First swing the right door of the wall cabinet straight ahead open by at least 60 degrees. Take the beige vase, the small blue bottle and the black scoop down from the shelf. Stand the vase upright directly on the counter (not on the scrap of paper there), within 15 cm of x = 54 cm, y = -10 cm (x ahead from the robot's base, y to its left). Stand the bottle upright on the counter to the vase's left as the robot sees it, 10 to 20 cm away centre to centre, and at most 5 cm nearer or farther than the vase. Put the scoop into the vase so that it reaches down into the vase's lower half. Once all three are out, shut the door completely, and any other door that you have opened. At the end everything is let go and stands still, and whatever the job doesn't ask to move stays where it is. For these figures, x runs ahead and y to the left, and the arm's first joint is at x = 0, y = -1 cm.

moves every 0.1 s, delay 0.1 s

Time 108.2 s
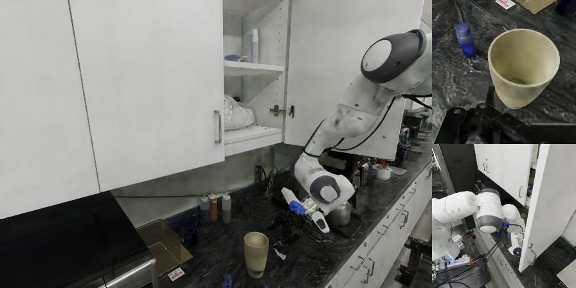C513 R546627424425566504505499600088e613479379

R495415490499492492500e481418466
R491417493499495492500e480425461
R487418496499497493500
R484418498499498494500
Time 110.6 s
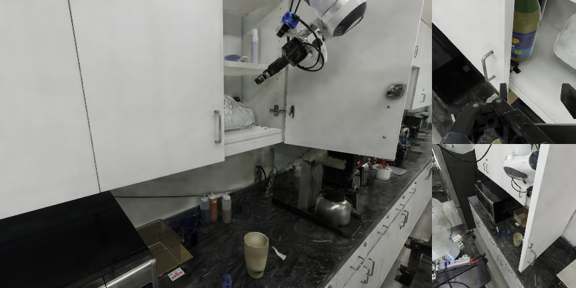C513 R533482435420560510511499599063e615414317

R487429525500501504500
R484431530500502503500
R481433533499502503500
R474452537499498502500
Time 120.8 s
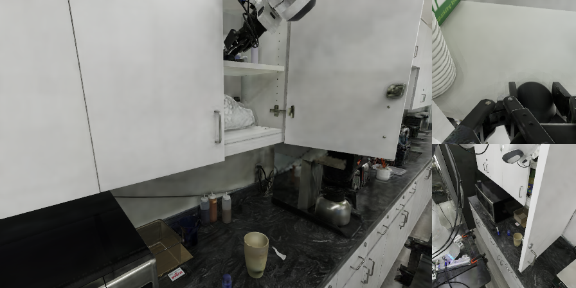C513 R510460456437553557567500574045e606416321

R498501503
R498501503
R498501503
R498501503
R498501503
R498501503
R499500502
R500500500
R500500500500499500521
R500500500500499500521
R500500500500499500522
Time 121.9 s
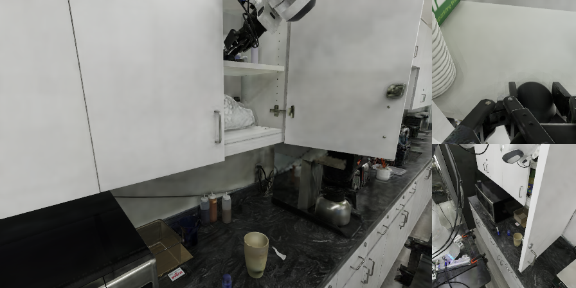C513 R510460456437553557567500574049e606416321

R500499500500499500513
hold
R500497500
R500497499
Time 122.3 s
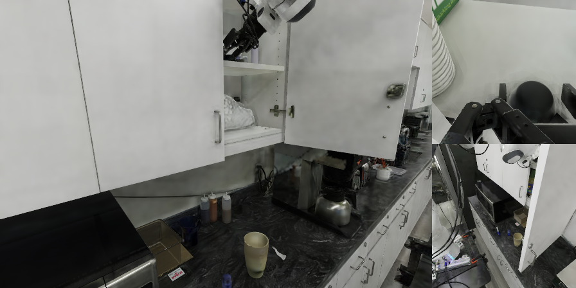C513 R510461456437553557567500574066e606416322

R500497499
R500498499
R501498499
hold
hold
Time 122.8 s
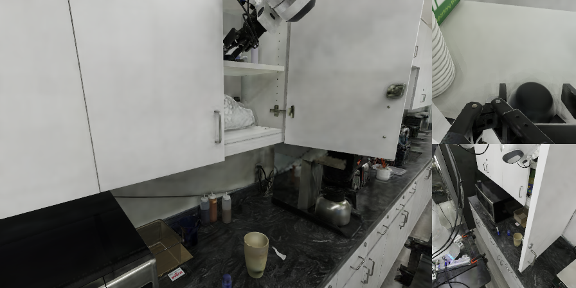C513 R510461456437553557567499574066e606416322

R502488499
R504476498
R514474509500501501523
R524478520500503501523
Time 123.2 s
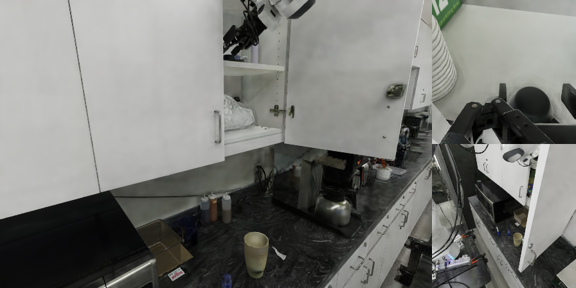C513 R510457457436552557566499575067e606416321

R526488524499503501519
R527496530499503500510
R526500533500503500500
R522501534
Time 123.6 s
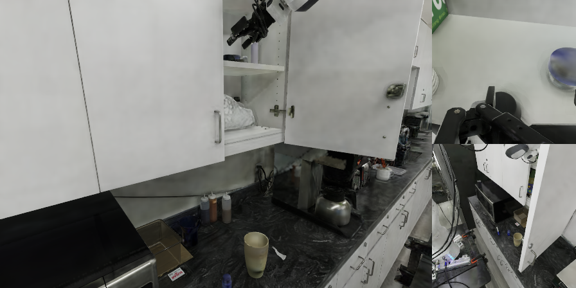C513 R519452463437552558568500573089e608416322

R515507541500503501500
R509511546
R502512540501502501500
R491515536
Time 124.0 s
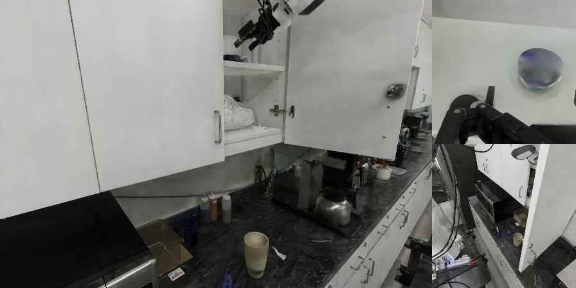C513 R526453473439551560570500571089e607418327

R482515531
R478513526
R478511524
R479508521
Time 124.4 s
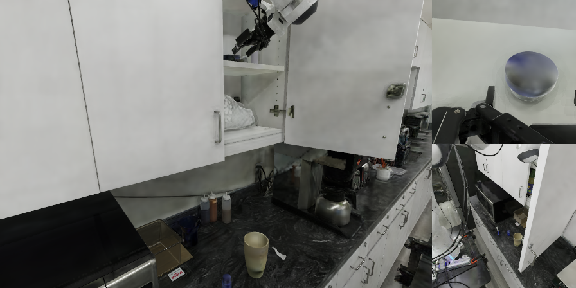C513 R523457480439551560570500571089e604421334

R482506518
R484505516
R488504512
R489504512
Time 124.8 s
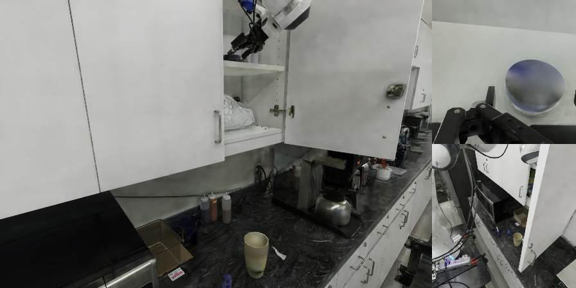C513 R519458484438550560569500572089e601424338

R490503511
R491503510
R491503509
R492504509
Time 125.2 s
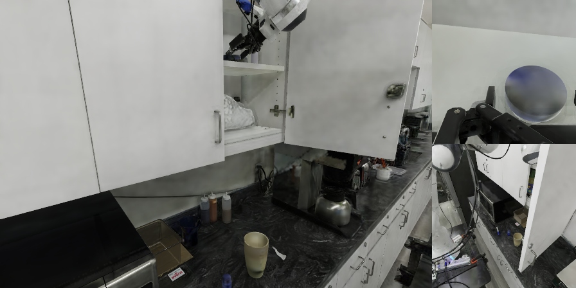C513 R518458485438550560569499572089e600425340

R493504507
R494504507
R496504505
R498504503
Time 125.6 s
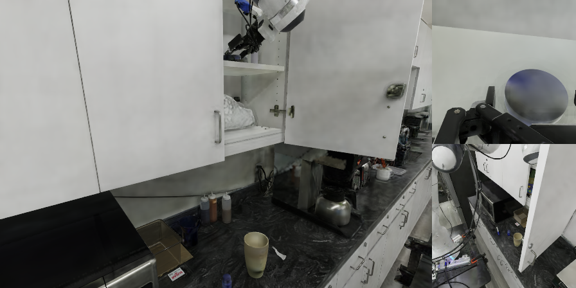C513 R517458486438549560569499572089e600426340

R498505502498502500460
R498505502498502500460
R498505502498502500460
R498505502498502500460
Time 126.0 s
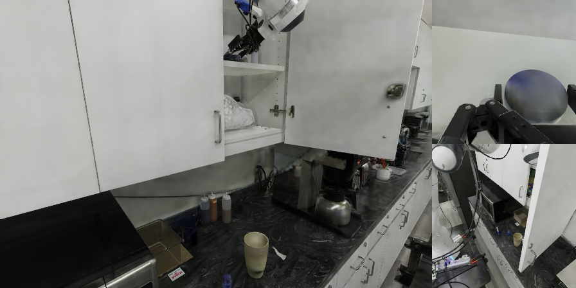C513 R517458486438549560569499572072e600426341

R498505502498502500460
R498505502498502500460
R498505502499502500460
R498505502
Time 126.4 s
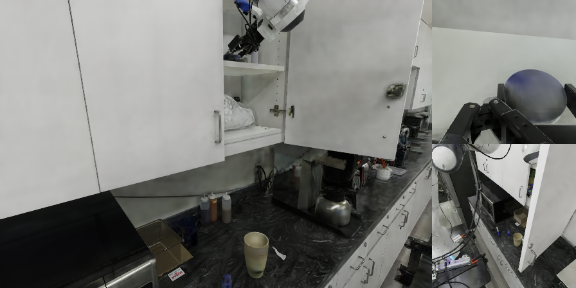C513 R517458486438550561570500571069e599426341

R498505502
R499505502
R499505501
R500505501
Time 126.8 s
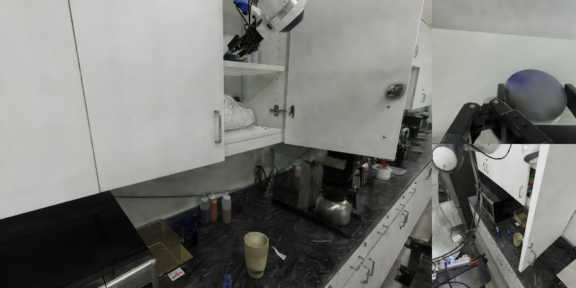C513 R516458487438550561570500571069e599427341

R500505501
R501505500
R501505500
R501505500
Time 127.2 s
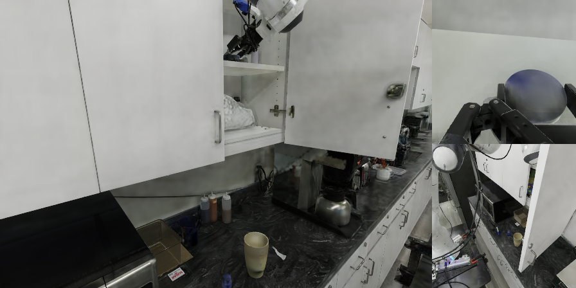C513 R516458487439550561571500571069e599427341

R501505500
R501505500
R501505500
R501505500
R501505500
R501505500
R501505500
R501505500
R501498493
R500492486
R500492475
R501493463
R504496464
R507499467
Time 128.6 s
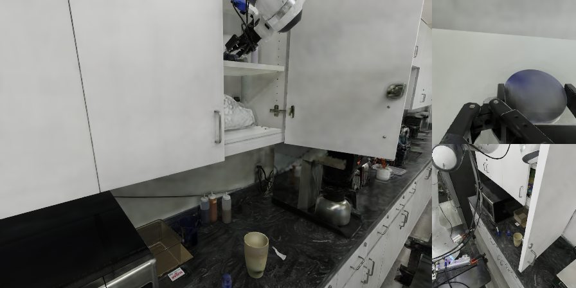C513 R514458484439550562571500570069e599426339

R509500473
R510501478
R509501481
R508502483
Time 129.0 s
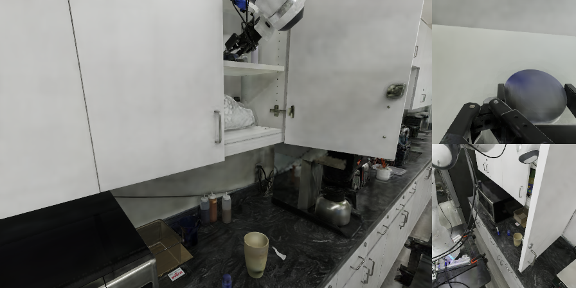C513 R514458480439550562571499570069e599424336

R508502484499499500517
R508502485499499500517
R507502485499499500517
R507498486499499501510
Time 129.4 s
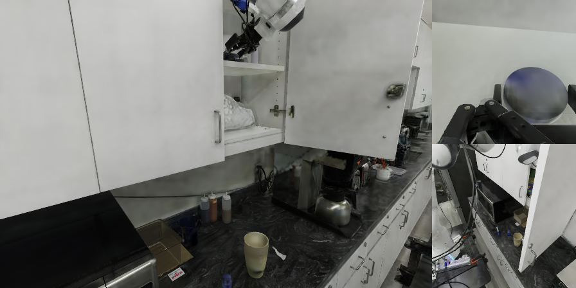C513 R514459480440551562571500570081e600423336

R506490488
R505488491
R504491494
R503497498
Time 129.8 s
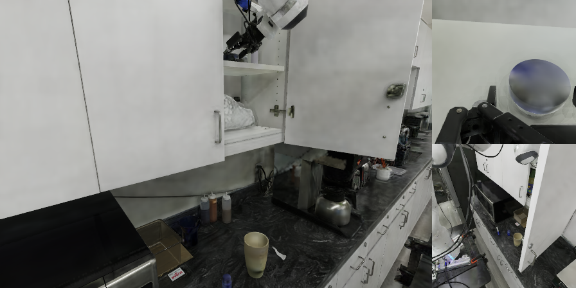C513 R516458476439550561571501570086e601422333

R501501502
R499503504
R498502504
R504496498
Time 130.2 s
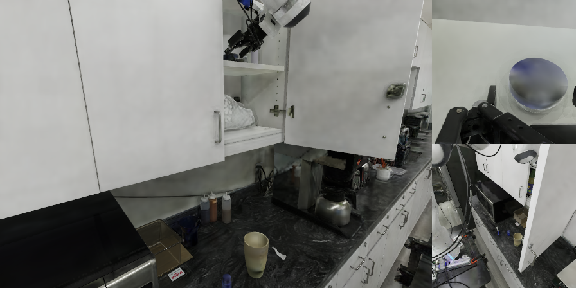C513 R517458475439550561571500571086e602421332

R511490491
R520484482501497500500
R528480472501495501500
R532483463501489502500
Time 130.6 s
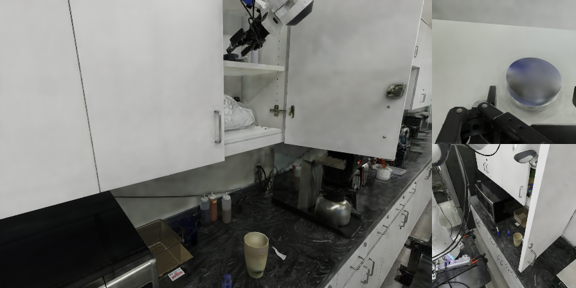C513 R519456474438549561570500571086e604420330

R534488459501484502500
R526493466501486501500
R520499467501484501500
R513503469501483502500
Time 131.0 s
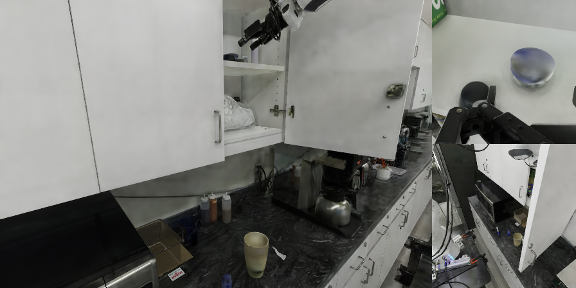C513 R528452465430547554561500580086e610416322

R509505474500485502500
R510504478500486502500
R509503481500487502500
R507502482500488502500
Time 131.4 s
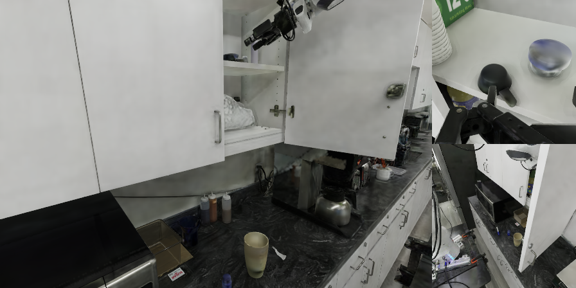C513 R530453458421545542548500588086e613414319

R507502485500490502500
R506501487500492501500
R505501488500492501460
R505500488500492501460
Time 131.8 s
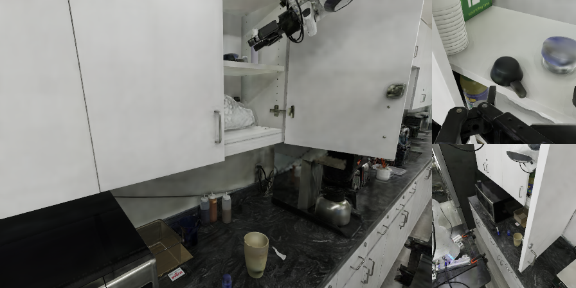C513 R531454454417544535538500592084e615414318

R506500489500492501461
R506500491500494501471
R506500494499497501481
R505499496499498501491
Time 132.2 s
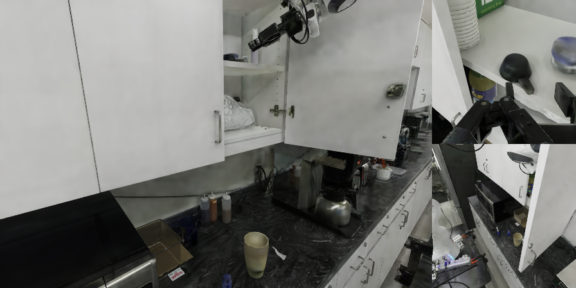C513 R531455452414543529532499595047e615414318

R504499497
R504499498
R504499498
R504499499
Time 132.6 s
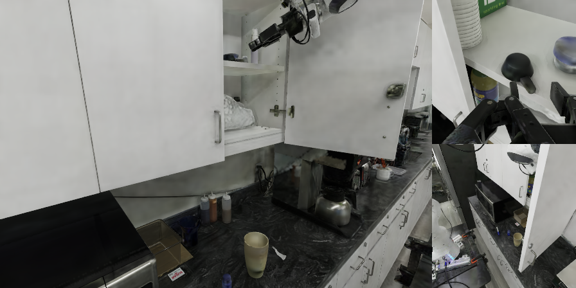C513 R531455451414542528530499595043e615414318

R502499499
hold
hold
hold
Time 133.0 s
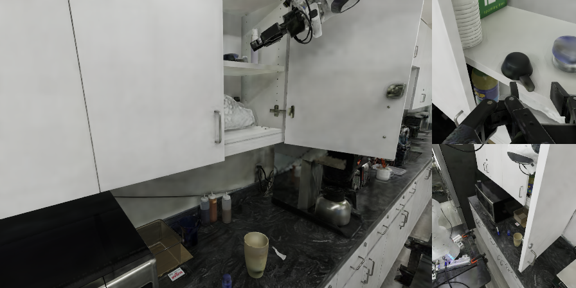C513 R533454451414542527530500595043e616414318

hold
hold
hold
hold
hold
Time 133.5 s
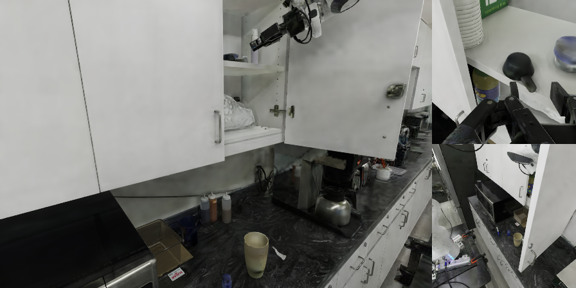C513 R532454451413542527530500595043e616414318

hold
R497500509499505499540
R493500517499509499540
R488500529499515498540
R484501538499519497533
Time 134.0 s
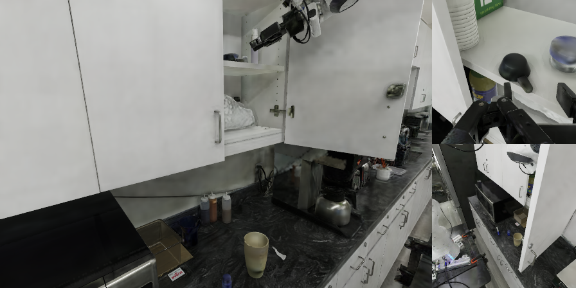C513 R532454452415542531534500594061e615414318

R480501545498521496523
R478501550498522496513
R473504553499519497500
R469507554499516498500
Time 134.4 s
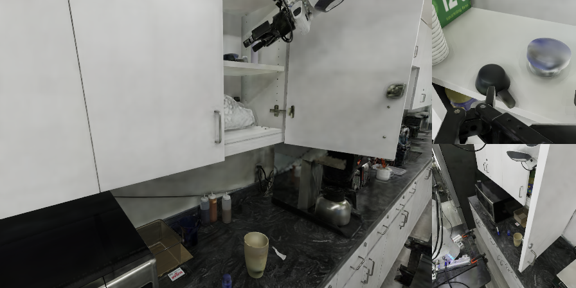C513 R528454461424546547553501585089e612415320

R474507546500511499500
R472509543500507499500
R471509540501504500500
R470508538501503500500
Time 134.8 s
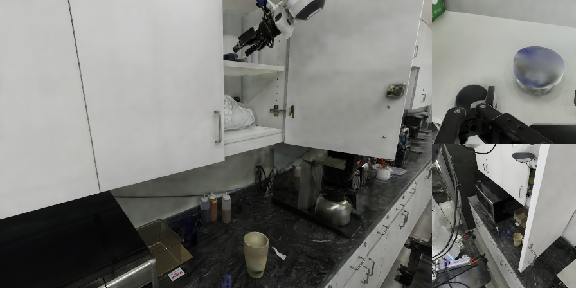C513 R521457470430548553561501579089e606418328

R470507536
R475504531
R479501527
R485499522
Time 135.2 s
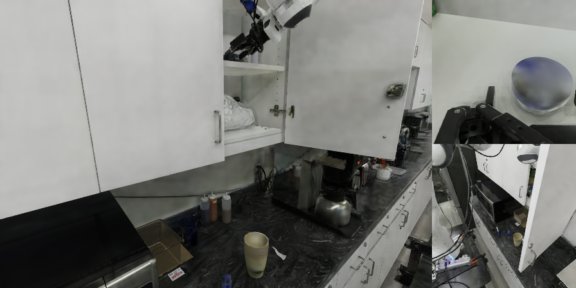C513 R515460476431548554562501579089e602422335

R489498519
R492498516
R494498514
R496499512
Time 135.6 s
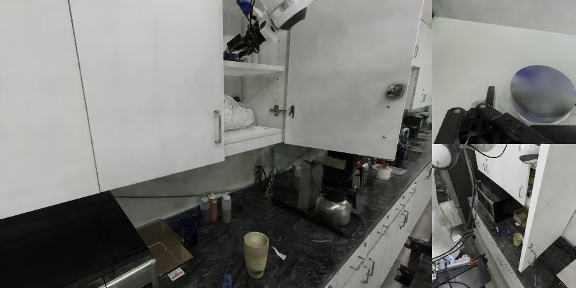C513 R513460479431548554562501579089e600424337

R497500510
R497500509501501500460
R498501507501501500460
R498500505500501500460
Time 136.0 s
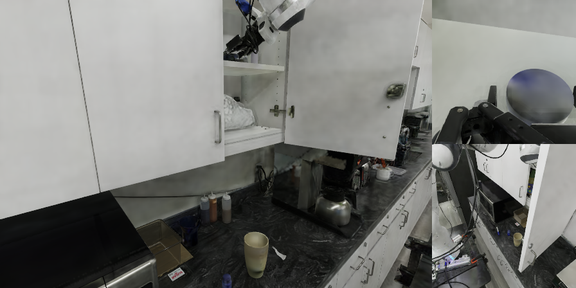C513 R513459480431547555562500578080e600425338

R498500503500500500460
R498500503500500500460
R499500502500500500460
R500500502500500500460
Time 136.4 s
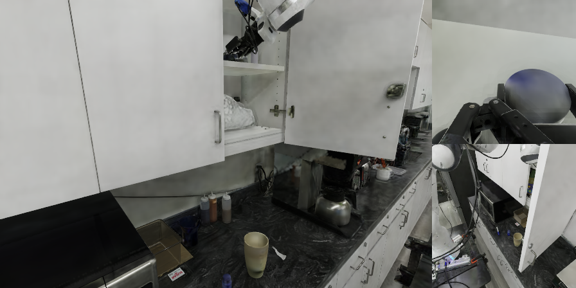C513 R512459481431547555563500578069e600425339

hold
hold
hold
hold
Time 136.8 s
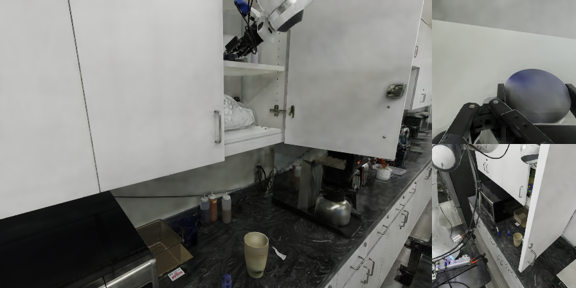C513 R512459481431547555563500578069e599426339

R502494497
R503489495
R505490491
R506493488
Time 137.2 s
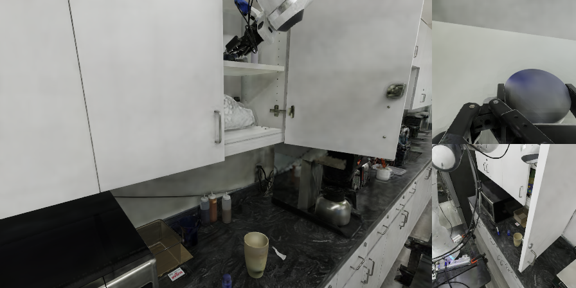C513 R512458482432547555563500578069e600426339

R508496485
R508498484
R508502484
R507505485
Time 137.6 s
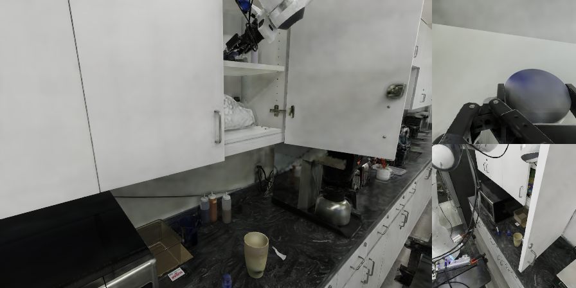C513 R513457481432547556563500578069e600425339

R507506486
R507505487
R506503487
R506501487
